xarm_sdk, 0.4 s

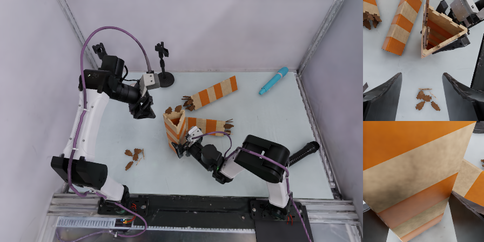R 271 80 100, 72 69 -2, 69 -72 0, 73. L 277 171 312, 18 -75 -64, -97 -26 3, 54. Camera -184 21 963, 53 6 -85, 4 -100 -4
right.set_servo_cartesian([271.5, 80.0, 99.8, 175.7, -88.7, 48.0])
right.set_gripper_position(723)
left.set_servo_cartesian([276.9, 170.8, 312.2, 177.7, -50.2, -73.2])
left.set_gripper_position(531)

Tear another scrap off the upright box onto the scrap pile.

right.set_servo_cartesian([269.5, 77.9, 87.1, 165.7, -85.9, 58.0])
right.set_gripper_position(663)
left.set_servo_cartesian([292.0, 120.6, 295.5, 178.5, -51.0, -74.5])
left.set_gripper_position(536)
